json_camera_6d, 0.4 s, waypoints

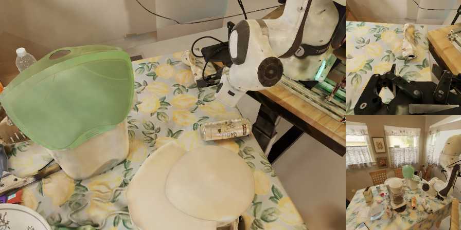R 133 -125 1039, -27 -7 96, 92 -30 24, 88. Camera 823, 0 -63 -78
{"arm": {"position": [0.133, -0.125, 1.039], "rotation": [-0.276, -0.950, -0.145, 0.921, -0.304, 0.243], "gripper": 0.088}}

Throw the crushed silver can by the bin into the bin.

{"arm": {"position": [0.122, -0.126, 1.078], "rotation": [-0.276, -0.950, -0.145, 0.921, -0.305, 0.241], "gripper": 0.088}}
